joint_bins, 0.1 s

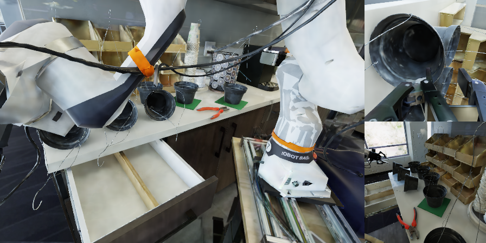R joints 18 33 9 -98 -77 109 -152, 702 112 162, 49 -74 -46, 37 -30 88, 40. Camera 282 511 396, 11 -88 -47, -98 -17 9

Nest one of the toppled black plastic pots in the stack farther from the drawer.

128 128 128 128 129 127 128 116
